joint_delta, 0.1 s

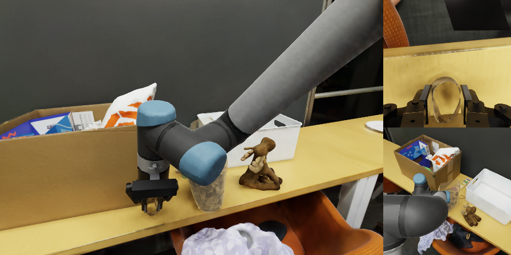R joints -164 -45 92 -152 -91 217, 663 324 46, 25 4 -97, 34 93 13, 27. Camera 248 447 420, 79 -50 -34, -55 -84 -4

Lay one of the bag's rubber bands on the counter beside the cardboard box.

R500511500490500500473
